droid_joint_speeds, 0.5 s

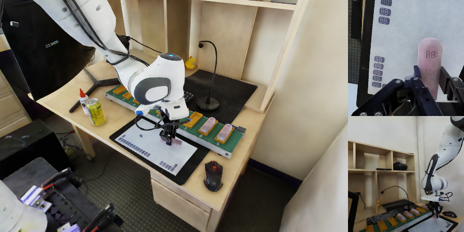R joints 3 24 -17 -129 12 150 55, 513 -140 59, -4 0 -100, 98 18 -4, 30. Camera 86 -468 632, 62 45 -64, 58 -81 -1

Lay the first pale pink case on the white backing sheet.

[-0.06, 0.06, -0.01, 0.01, 0.06, 0.03, 0.02, 1.00]
